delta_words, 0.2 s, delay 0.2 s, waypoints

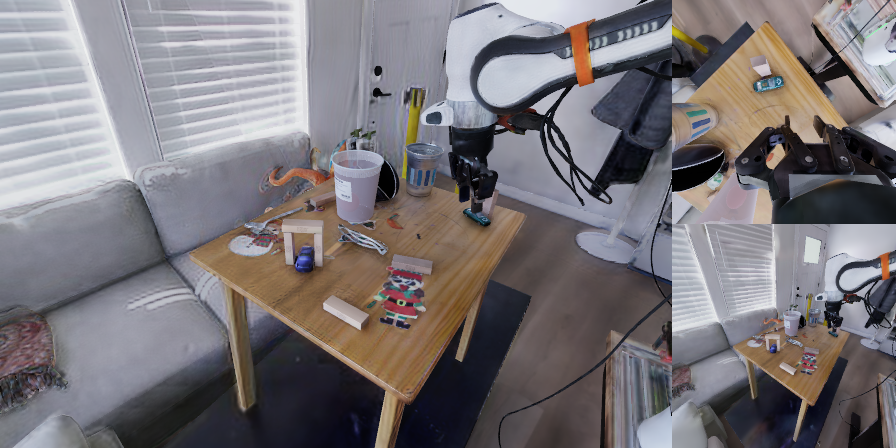R 281 343 640, 19 98 2, 20 -2 -98, 46. Camera 433, 0 53 85, 100 -1 0

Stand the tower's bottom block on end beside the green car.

R left 21 down 8 near 47 tipnear 1 cw 9 tipleft 20
